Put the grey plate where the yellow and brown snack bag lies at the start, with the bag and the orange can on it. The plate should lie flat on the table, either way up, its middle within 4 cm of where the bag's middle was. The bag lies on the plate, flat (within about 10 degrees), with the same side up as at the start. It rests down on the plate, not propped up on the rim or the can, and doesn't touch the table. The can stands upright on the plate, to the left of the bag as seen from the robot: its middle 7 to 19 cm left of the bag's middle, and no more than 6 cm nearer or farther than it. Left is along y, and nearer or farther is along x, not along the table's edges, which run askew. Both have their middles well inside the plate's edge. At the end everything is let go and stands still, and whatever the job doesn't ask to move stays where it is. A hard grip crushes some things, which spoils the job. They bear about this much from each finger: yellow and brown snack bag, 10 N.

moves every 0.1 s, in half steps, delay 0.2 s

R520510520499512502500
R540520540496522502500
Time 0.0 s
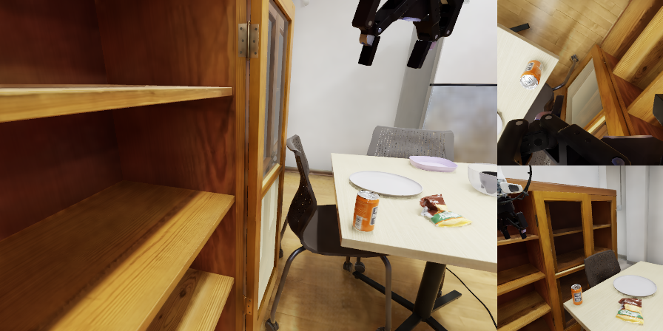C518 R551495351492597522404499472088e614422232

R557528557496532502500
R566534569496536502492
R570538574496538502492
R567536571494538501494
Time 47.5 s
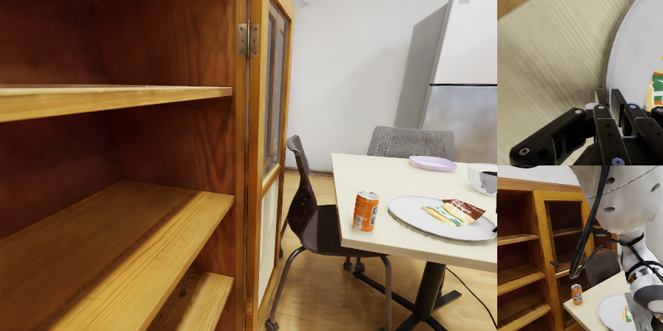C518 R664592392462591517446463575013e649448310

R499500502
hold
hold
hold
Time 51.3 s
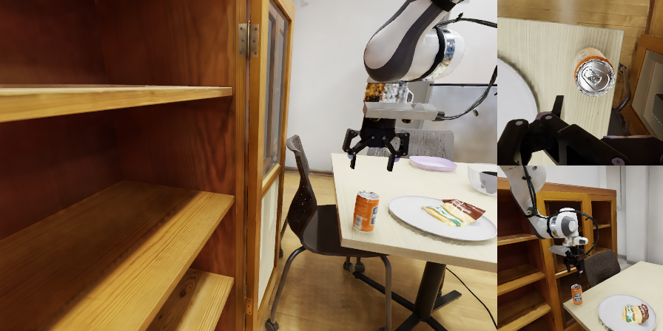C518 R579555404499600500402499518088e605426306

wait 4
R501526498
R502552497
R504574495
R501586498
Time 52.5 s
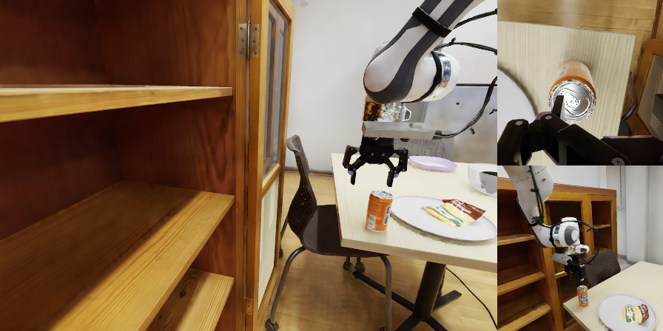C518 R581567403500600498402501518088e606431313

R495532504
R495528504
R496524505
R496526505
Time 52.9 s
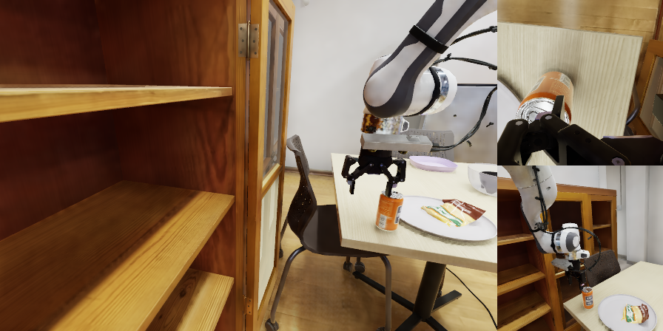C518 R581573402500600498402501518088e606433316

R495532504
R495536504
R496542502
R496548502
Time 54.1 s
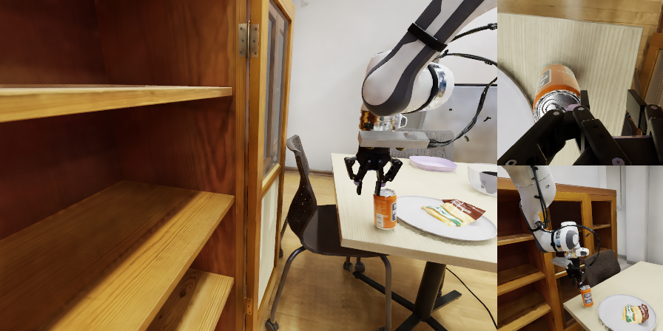C518 R581570405503600500402503518033e605433316

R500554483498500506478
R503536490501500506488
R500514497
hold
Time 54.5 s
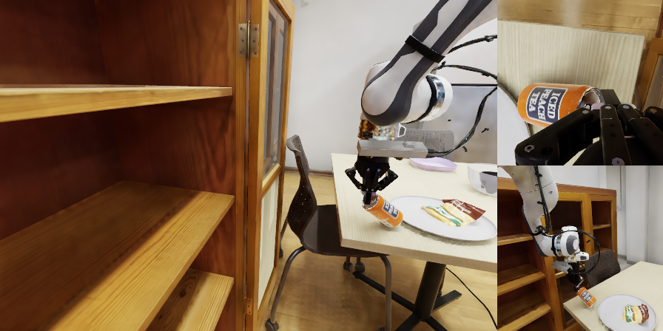C518 R580577402501600498402502518000e606435318

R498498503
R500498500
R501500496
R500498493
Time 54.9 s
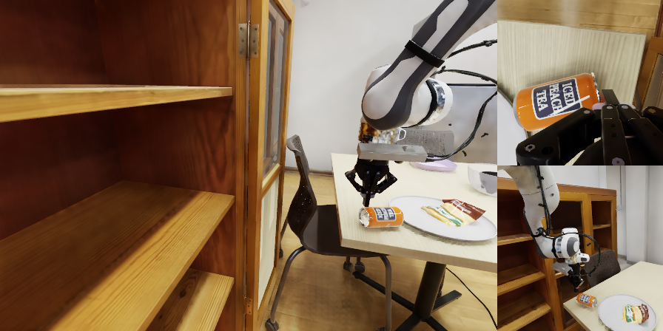C518 R580578404500600500402500519000e606436319

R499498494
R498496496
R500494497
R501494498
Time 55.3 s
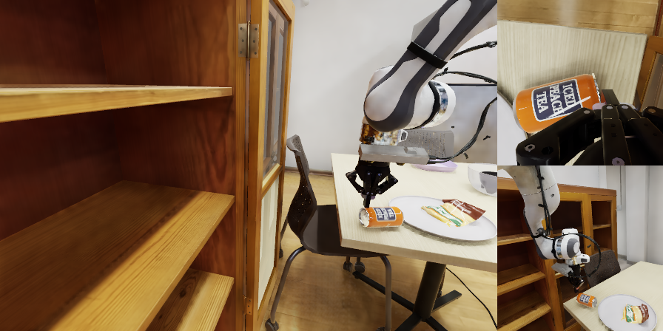C518 R580578403500600500402500518000e606436319

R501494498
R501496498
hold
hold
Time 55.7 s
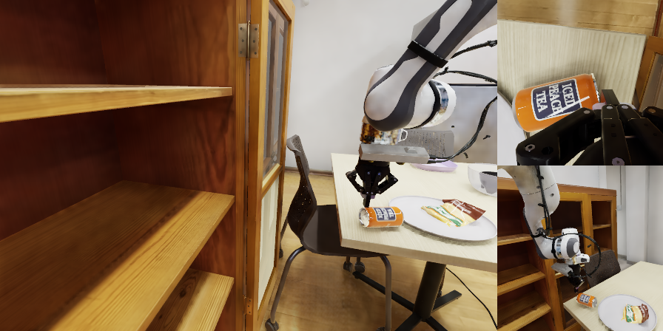C518 R580578403500600500402499518000e607435318

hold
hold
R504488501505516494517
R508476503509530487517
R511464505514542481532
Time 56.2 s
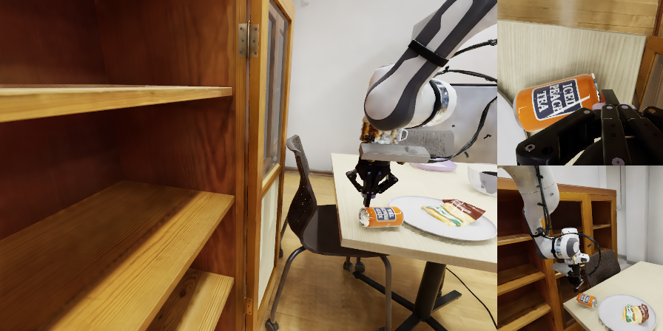C518 R580577403500600500402500519003e606435317

R509458504519548477522
R509460504522552477535
R515466503522552477529
R515478503522554477524
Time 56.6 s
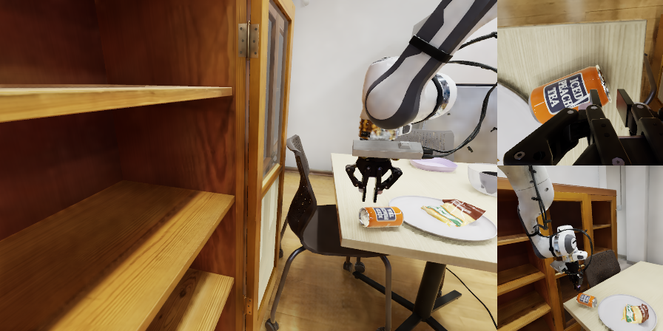C518 R582572404510599506408507539033e602432314

R516488505522554477515
R516496505521554478510
R515498503519554477505
R518500503519554474508
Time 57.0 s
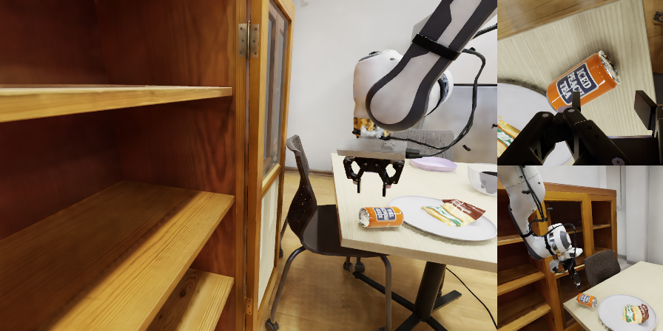C518 R583570404523596513422510562059e596430311

R518500509519554474505
R517500515520552473509
R517504520520552473505
R517510525520552473509
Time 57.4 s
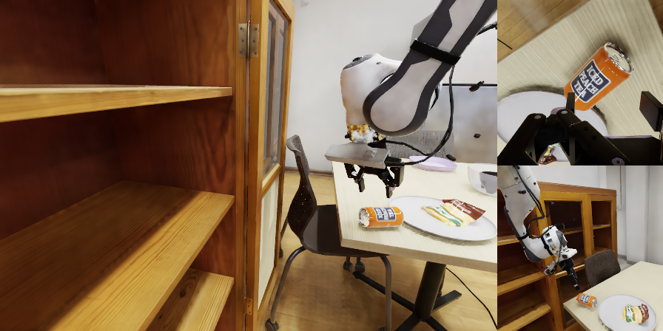C518 R586569402537592514442511580069e591430311

R515516526522552474505
R517520527522552474510
R517520527521552471505
R516518529521552471509
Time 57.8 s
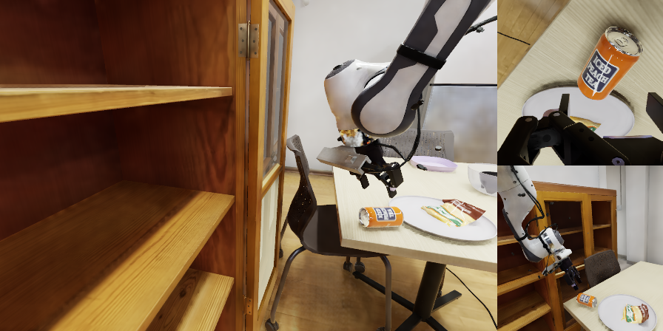C518 R588569402549586511465508593079e586433313

R515518531521552471505
R509516529517538477500
R501516526511524485500
R497514520506514492500
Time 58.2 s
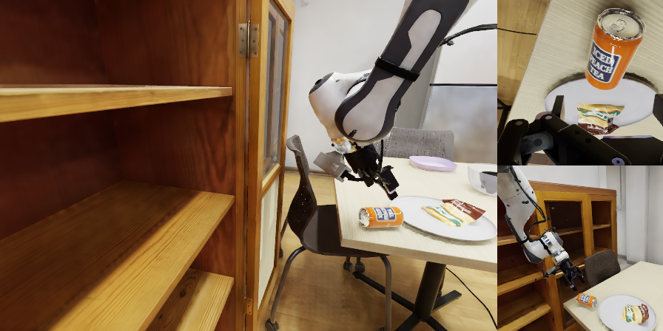C518 R591569404561579505489502599088e582437316

R498510516503508492500
R498508513502506494500
R496508512502506494500
R495508511501504496500
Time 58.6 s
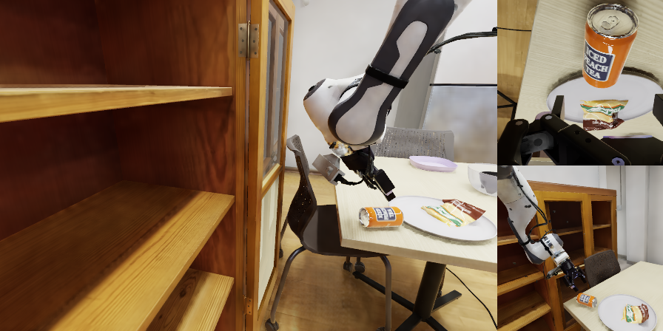C518 R592570405563578504492501600088e580439318

R495508506
R498506503
hold
hold
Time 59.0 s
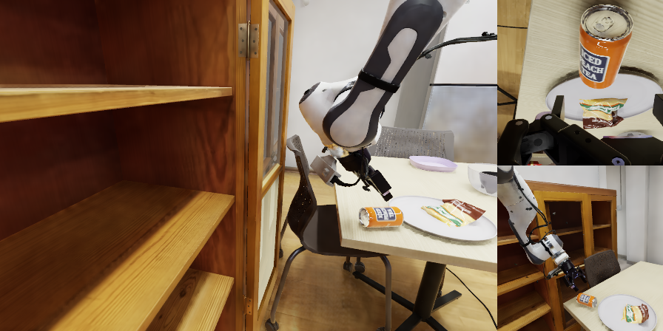C518 R591571406565576504494500600088e578441319

hold
hold
hold
hold
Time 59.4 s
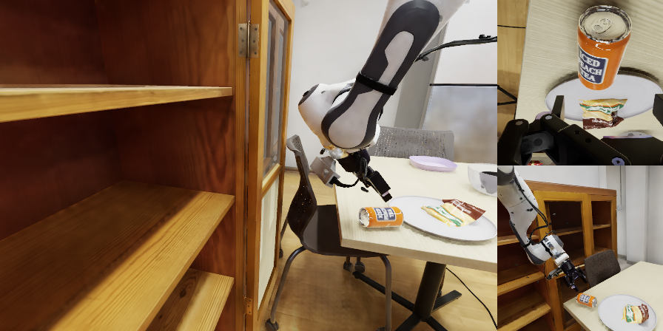C518 R591572406565576503494500600088e577442320

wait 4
R502522497
R504548498
R507568498
R506580502
R505580506
R506570512
R506556519
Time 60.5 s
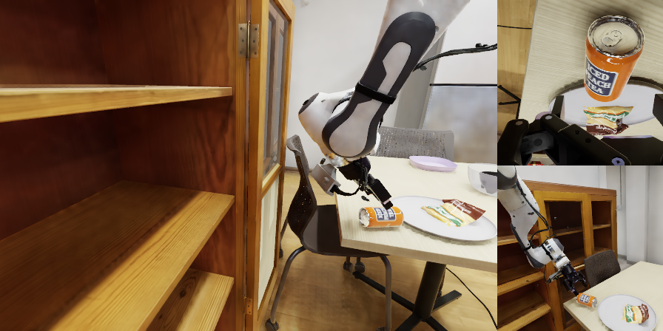C518 R592579404565576502495502600088e577445322

R505546524506498502500
R505538524506498502500
R503536522506498502500
R505536521506498502500
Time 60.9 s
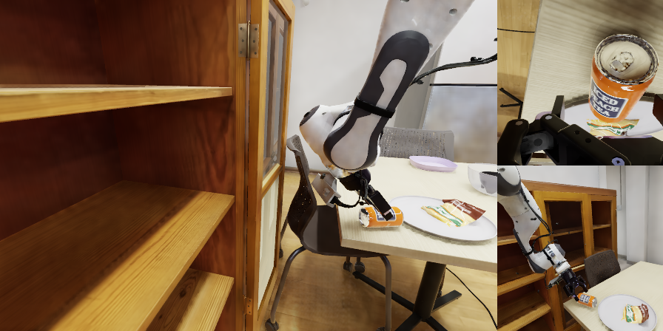C518 R593585403565576501496503600088e576448324

R505536521504496501500
R505536521504496501500
R505532521504496501500
R503526522504496501500
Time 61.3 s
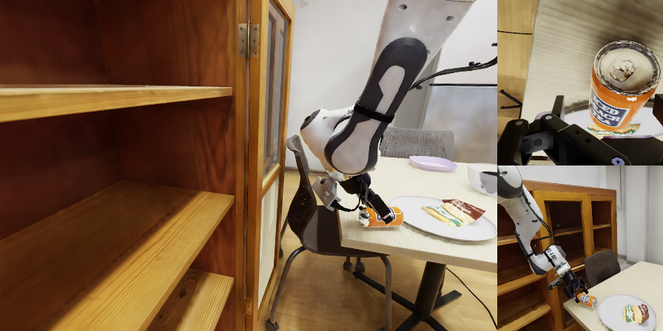C518 R593587403565576501496503600088e575449325

R502522521506496502500
R502518521506496502500
R502518521506496502500
R503518520504496501500
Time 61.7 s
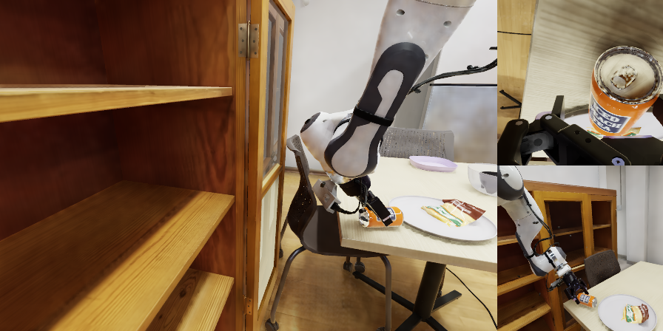C518 R593588404564576501496503600088e575450326

R503516517
R502512511
R500506507
hold
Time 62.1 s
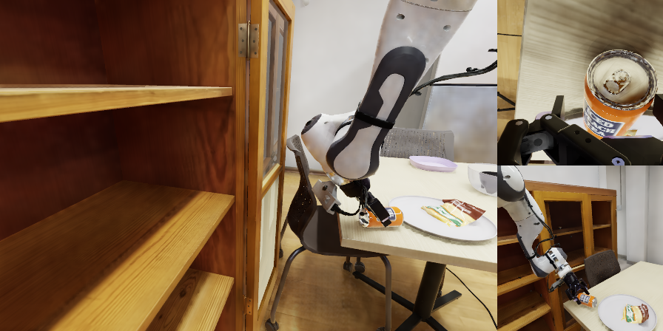C518 R594590406564577503494501600088e575451327

hold
hold
R500498497
R500498497
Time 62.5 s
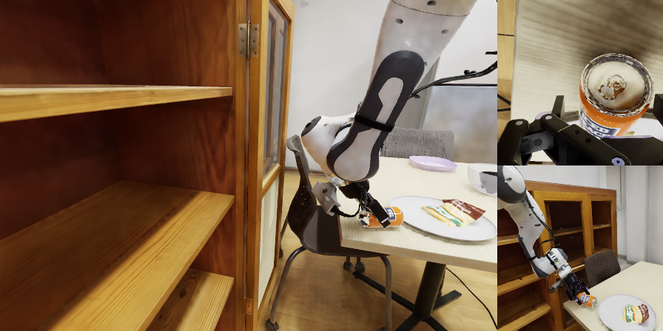C518 R593591407564577504494500600088e575452327

R500498497
R500498497
R500498497
R500498497
R500498497
R501502496500500500491
R502508497500500500491
R502508497500500500487
R502508497500500500494
R502508497500500500495
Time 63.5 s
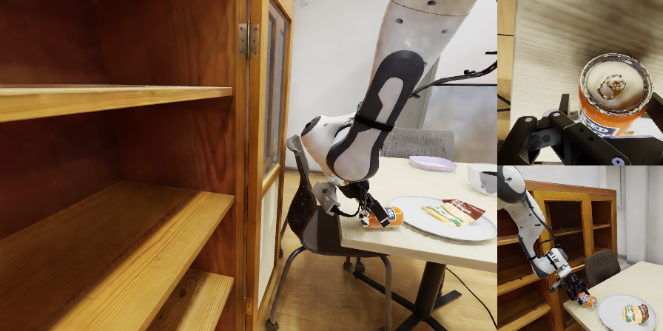C518 R593591407564577504494500600077e575452327

R501506498
R501506498
hold
hold
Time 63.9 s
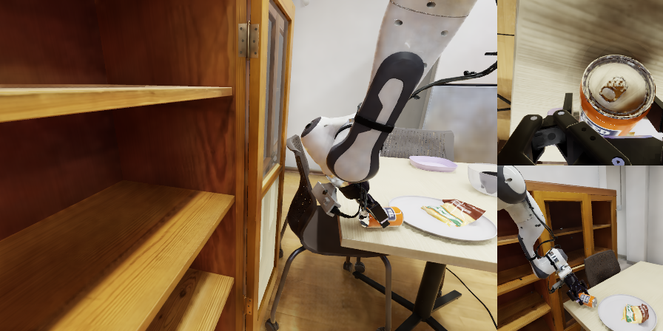C518 R594591406564576503494501600072e575453327

hold
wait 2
R500498500500500500495
R500498500500500500495
hold
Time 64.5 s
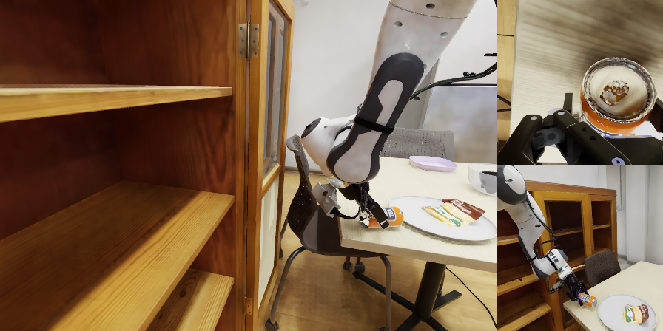C518 R594592406564577504494500600071e575453327

hold
hold
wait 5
R500498500500500500460
R500498500500500500460
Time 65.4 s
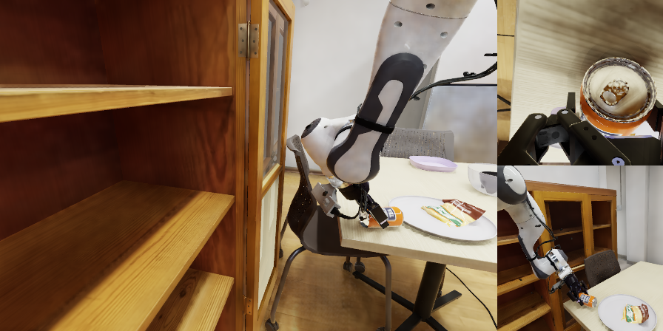C518 R594592406564577504494500600067e575453327

R500498500500500500460
R500498500500500500460
R500498500500500500460
R500498500500500500460
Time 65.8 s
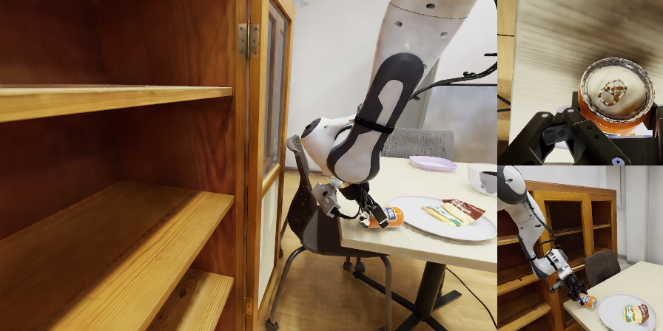C518 R594592406564577504494500600059e575453327

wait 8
R500476497499500504490
R498452496500500510490
R502438497499500522490
R506432492497500535490
R511436488493500547490
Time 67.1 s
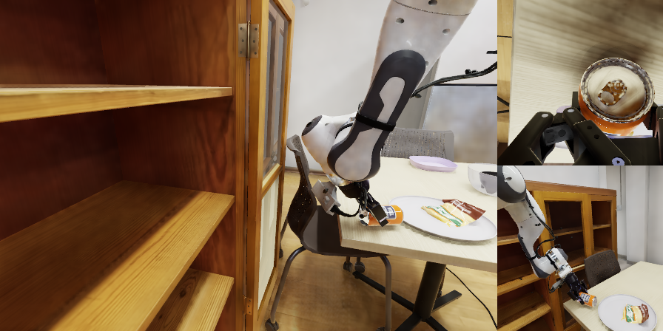C518 R593589408562578505494499600059e578450326

R516442485493500554490
R516448485493500557490
R513452485493498560490
R509456484495498558490
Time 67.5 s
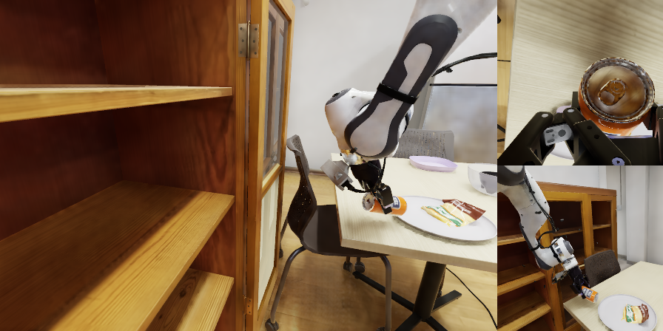C518 R596581409542591503495499600059e588441322

R508458486495498558490
R511462488495498558490
R515466493497496558490
R524472498497496558490
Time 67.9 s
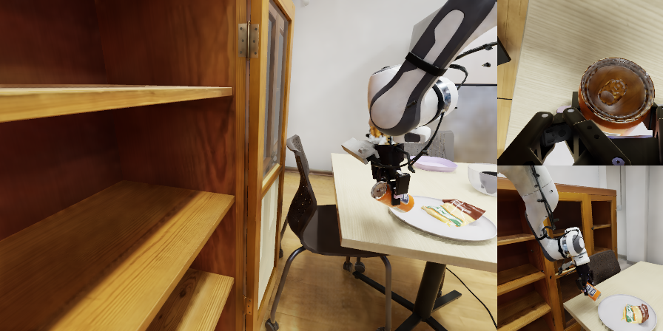C518 R599575408514599500496500600059e602435318

R532478501499496559490
R539486504499498559490
R541492505496498559490
R542496511495496561490
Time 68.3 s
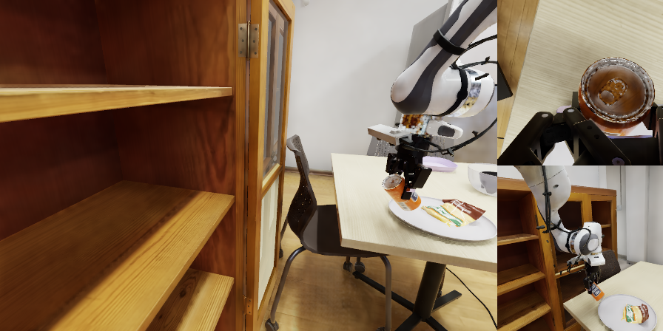C518 R606572408486599500496499600059e615434315

R537500520497496562490
R535504530497498565490
R534506535497498565490
R517504535498498550490
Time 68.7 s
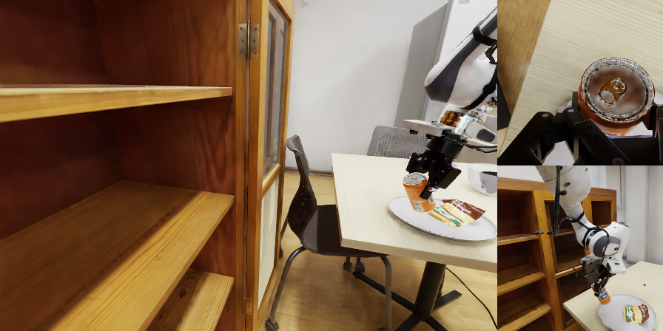C518 R616571406461592498495500600058e627438315

R513508537500498547490
R504508535500498544490
R501506533500498544490e549574531
R497502530500500534490e535560526
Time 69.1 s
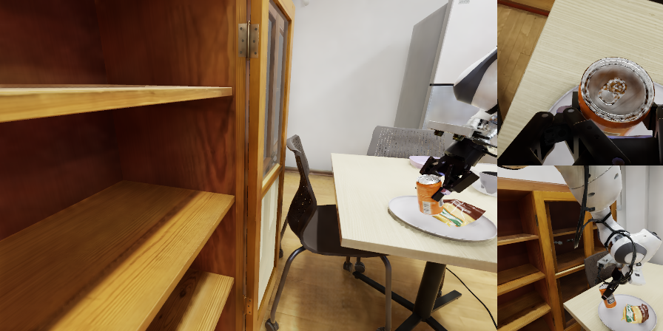C518 R623573407443582497495501600058e638445317

R500504527500500530490
R499504524500500527490
R499502522500500527490
R502504521500500527490
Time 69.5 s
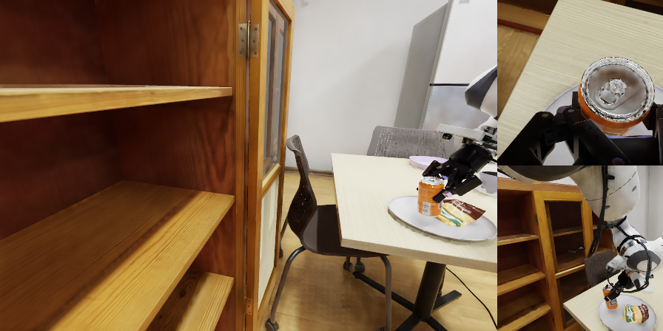C518 R625574409434575496495500600058e643452319

R503504520501500526490
R503506520501500526490
R499502519501500523490
R494498518501500518490
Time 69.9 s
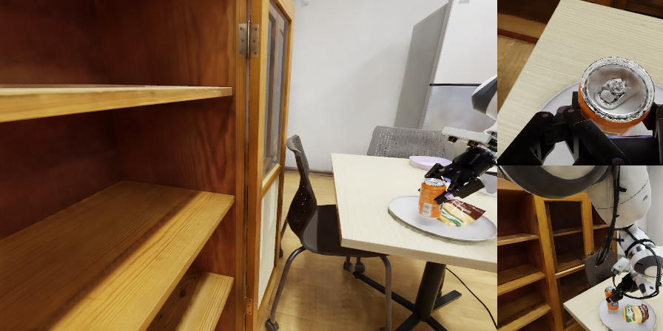C518 R627576410429570496495500600058e646456320

R490494517501500516490
R487490515501500513490
R485490514501500513490
R485490514501500513490
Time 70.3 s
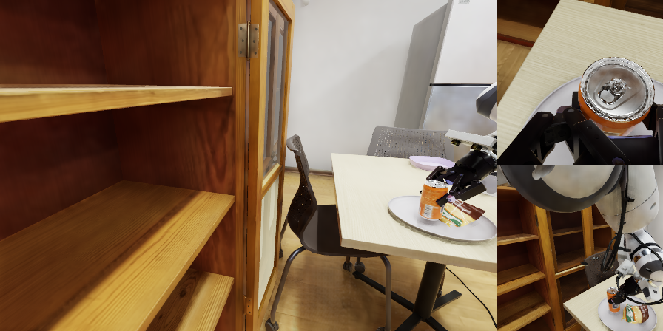C518 R628577410427568496495500600058e648459321

R488494513500500510490
R493498510500500507490
R496502505
hold
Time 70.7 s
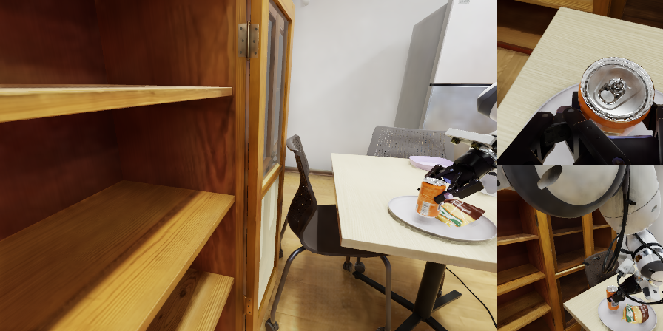C518 R626575411424564496495500600058e648461321

hold
hold
hold
hold
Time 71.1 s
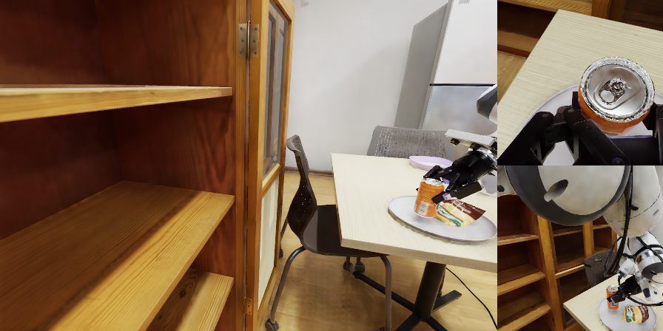C518 R626576412423563496495500600058e649462322

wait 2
R502508497
R502516497
R501522498
R501520498
R501524498
R504526501
R505524504
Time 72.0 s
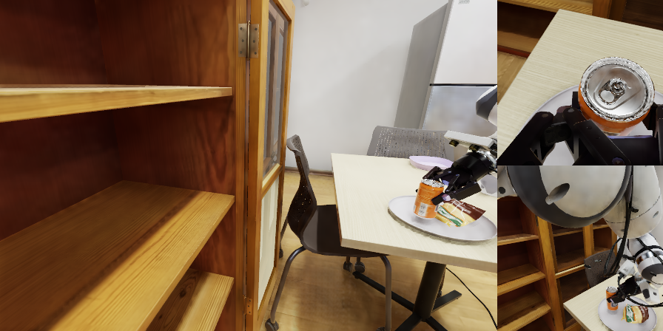C518 R625577411422563496495500600058e649463322

R505526504
R505528506
R505524506
R505522506
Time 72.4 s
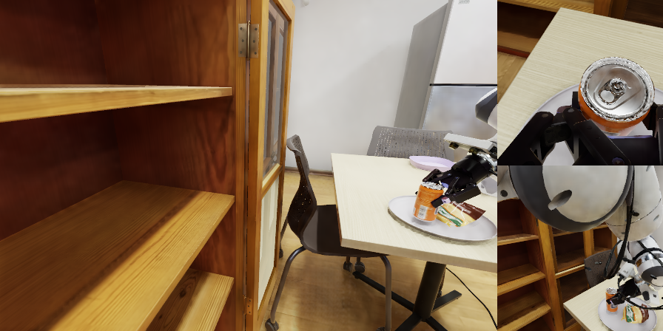C518 R625579411422562495495501600058e649464322

R505518506
R507516508
R507514508
R507514508
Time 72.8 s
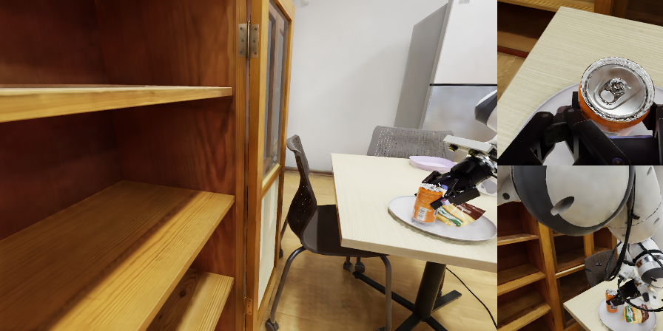C518 R625580411422562495495501600058e649465323

R506514505
R503510502
R502506501
R503504500
R503504500
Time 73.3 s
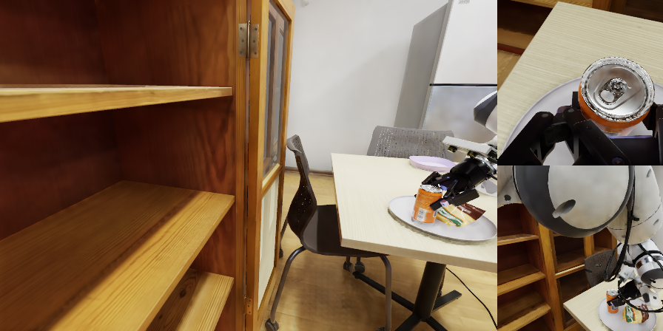C518 R626581412423563496495500600058e649465323

R501504498
R501504498
R501504498
R501504498
R501504498
R501504498
R501504498
R501504498
R501504498501500498530
R501504498501500498530
R501504498501500498530
R498498496499500502521
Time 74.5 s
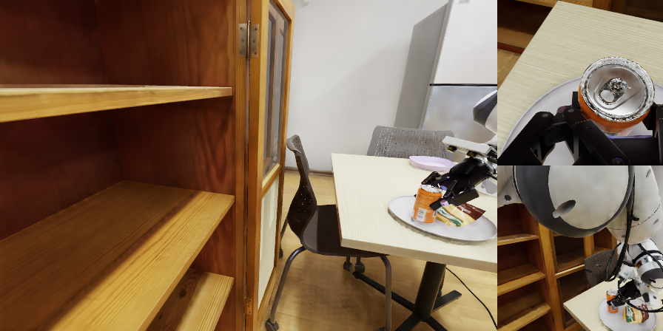C518 R626581412424564496495499600067e649465323

R495494496499500502511
R497492498
R497492498
R497492498
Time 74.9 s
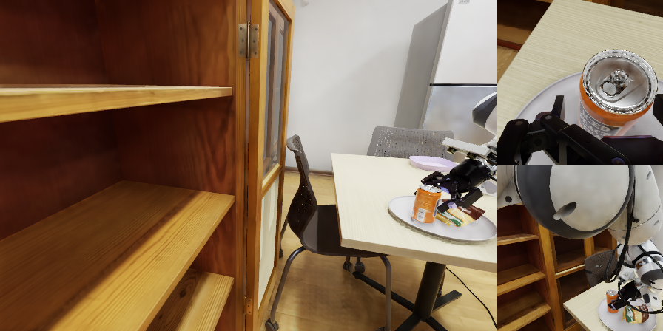C518 R626582412424565496495499600088e649465323

R497492498
R497492498
R497492498
R497492498
R497492498
R510470497
R524448498
R537428500
R549418501
R562402503499504487500
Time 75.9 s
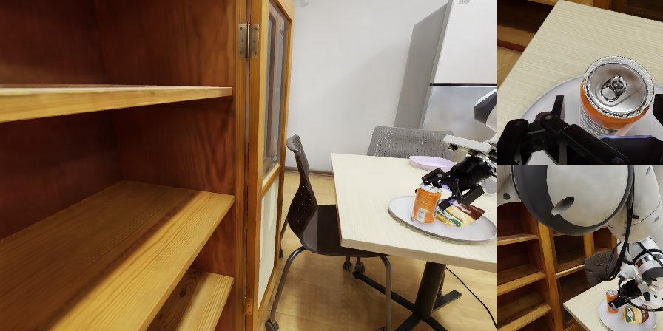C518 R628577412424564496493499600088e649463322

R569390504499504472500
R576378501498502459500
R577370497498500452500
R576370491497500446500
